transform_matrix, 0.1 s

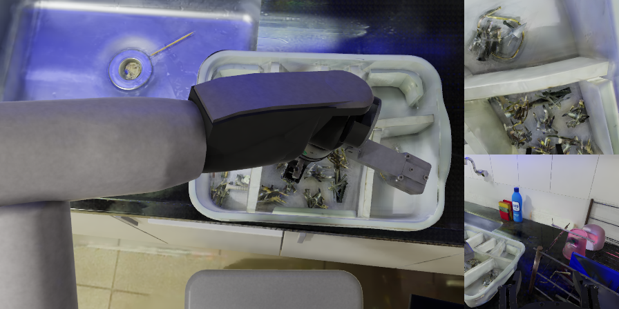R 255 -422 251, 90 37 -25, 39 -92 2, 70. L 356 -35 32, 6 14 -99, -94 34 -1, 33. Camera 150 -4 867, 25 7 -97, 2 -100 -7
right matrix: 0.220 0.387 0.895 0.255 0.114 -0.922 0.371 -0.422 0.969 0.021 -0.247 0.251; gripper: 0.070
left matrix: -0.337 -0.940 0.060 0.356 -0.929 0.342 0.144 -0.035 -0.155 -0.007 -0.988 0.032; gripper: 0.033

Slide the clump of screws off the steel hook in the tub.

left matrix: -0.337 -0.940 0.055 0.356 -0.930 0.341 0.139 -0.035 -0.149 -0.004 -0.989 0.027
